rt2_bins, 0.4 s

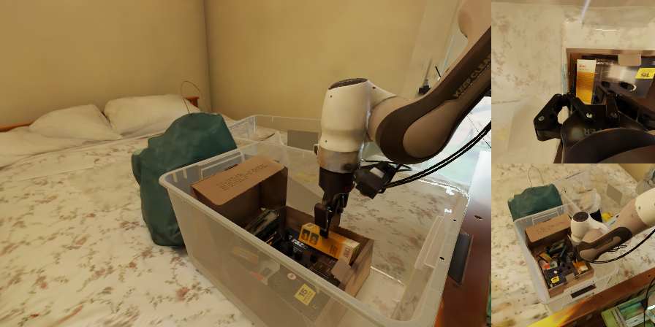R 383 316 44, -4 -1 -100, -10 99 0, 58. Camera 168 783 441, 68 -60 -42, -66 -75 -1

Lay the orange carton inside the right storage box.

0 128 128 128 128 128 128 89
